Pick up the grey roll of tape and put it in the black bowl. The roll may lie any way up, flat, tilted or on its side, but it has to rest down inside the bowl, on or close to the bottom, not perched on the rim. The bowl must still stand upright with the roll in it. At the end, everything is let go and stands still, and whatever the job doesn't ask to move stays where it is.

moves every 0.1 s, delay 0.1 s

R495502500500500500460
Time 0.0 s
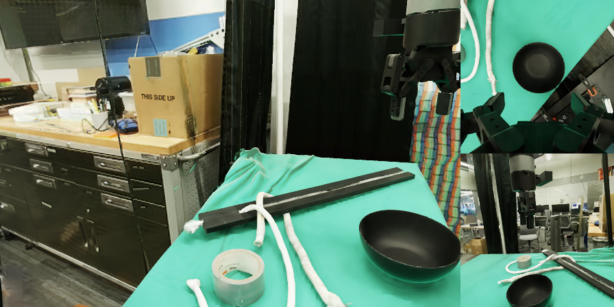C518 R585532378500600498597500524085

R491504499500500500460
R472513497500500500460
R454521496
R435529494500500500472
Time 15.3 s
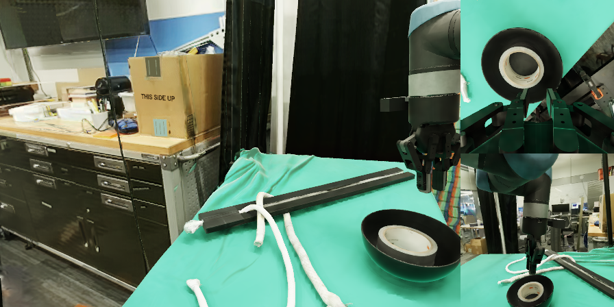C518 R595563379503599484597501524024

hold
hold
hold
hold
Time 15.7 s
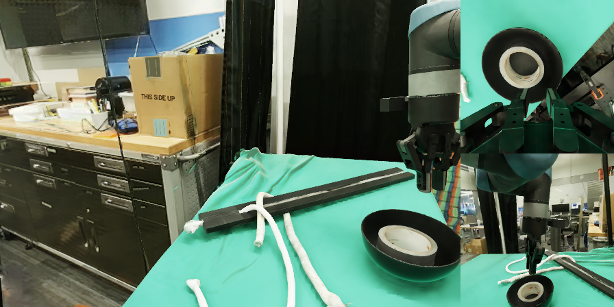C518 R595563379503599484597501524024

hold
hold
hold
hold
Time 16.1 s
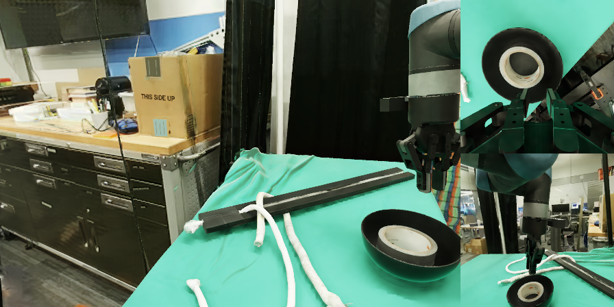C518 R595563379503599484597501524024

hold
hold
hold
hold
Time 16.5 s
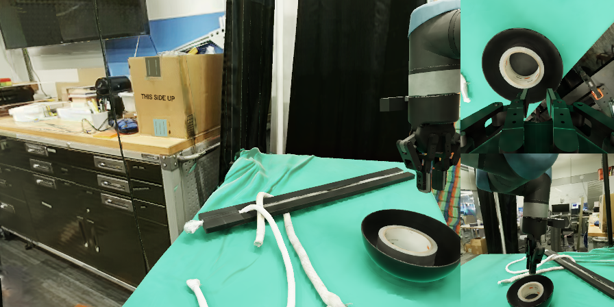C518 R595563379503599484597501524024

done
